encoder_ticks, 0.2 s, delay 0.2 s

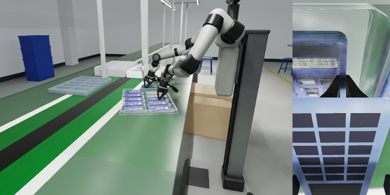R joints -38 28 -28 -53 -120 -54 -11, 553 -307 26, 31 -2 -95, 9 100 1, 78. L joints -31 25 -69 -102 -72 -3 -78, 391 -21 22, 25 7 -97, -31 95 -1, 5. Camera 130 1278 477, 25 -91 -32, -96 -26 0
1618,2368,1729,1446,678,1430,1927,78,1691,2332,1263,891,1225,2018,1161,5

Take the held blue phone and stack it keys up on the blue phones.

1588,2414,1764,1436,766,1344,1992,79,1692,2422,1298,798,1290,2009,1244,0
